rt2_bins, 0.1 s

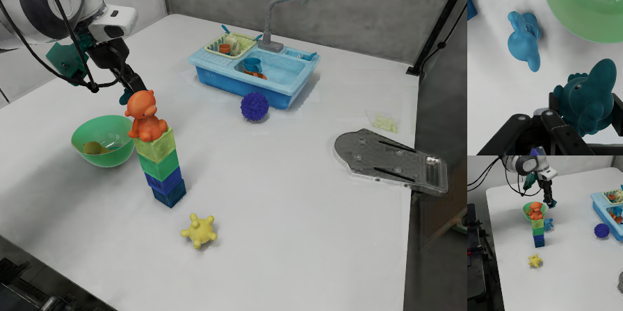R 630 72 159, 22 -16 -96, 42 91 -6, 49. Camera 214 -369 556, 63 29 -72, 43 -90 1

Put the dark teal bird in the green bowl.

0 124 135 121 126 122 125 229
